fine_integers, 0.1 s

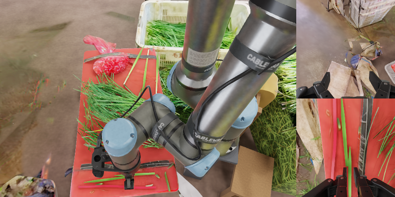R 254 -165 389, 0 0 -100, 33 -94 0, 18. L 369 411 854, 49 0 -87, -2 -100 -1, 87. Camera 150 -2 1120, 15 -54 -83, -96 -27 1
25396,-16543,38851,-30969,-5252,2,1830,36921,41060,85407,-30397,334,-7913,8733

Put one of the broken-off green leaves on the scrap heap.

25397,-16540,38673,-30981,-5246,15,1793,36922,41060,85410,-30397,334,-7914,8734
